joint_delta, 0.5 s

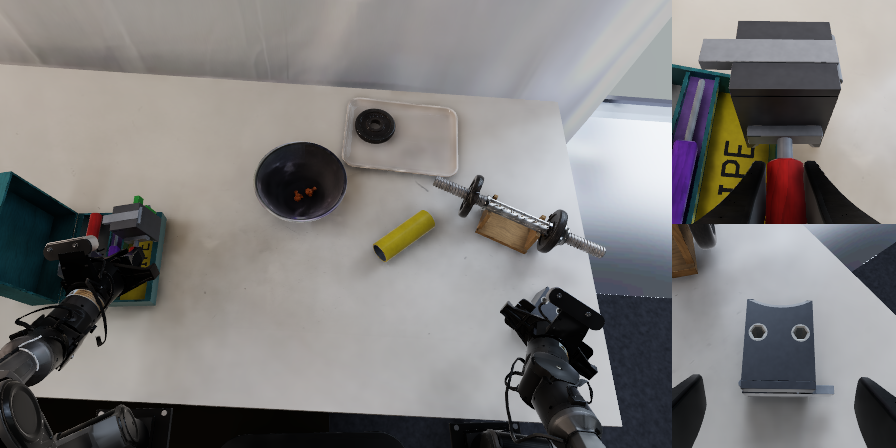R joints -13 64 -11 99 -21 -75, 210 -401 89, 53 -44 -73, -63 -78 1, 82. L joints 25 81 -14 57 -36 -52, 294 339 98, 78 -10 -61, 9 -96 27, 20. Camera 17 0 867, 42 -3 -91, 4 -100 5

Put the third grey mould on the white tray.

R500500500500500500501 L565545501529440543480
